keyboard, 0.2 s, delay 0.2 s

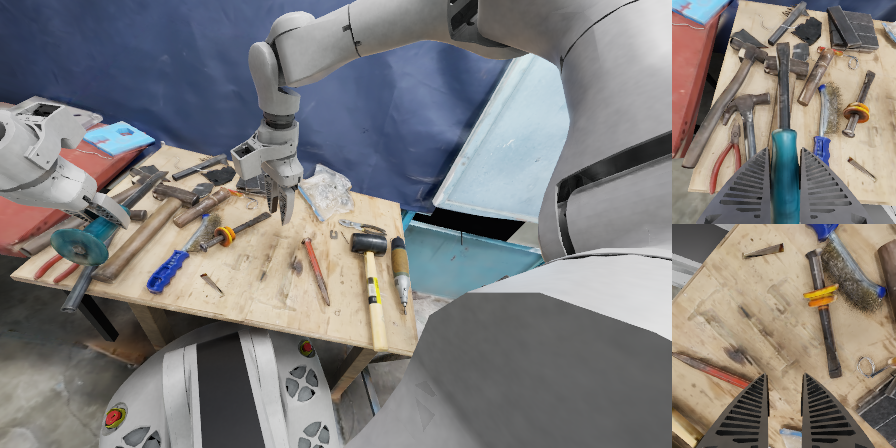R -34 479 507, 9 100 0, -67 6 74, 44. L -338 446 375, 8 92 37, 100 -8 -1, 39. Base. Head -27 47. Camera 578, 16 68 72, 97 -23 0

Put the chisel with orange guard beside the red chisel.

R> a11 f1 s1 q2 z2 L> a12 f3 s4 x39
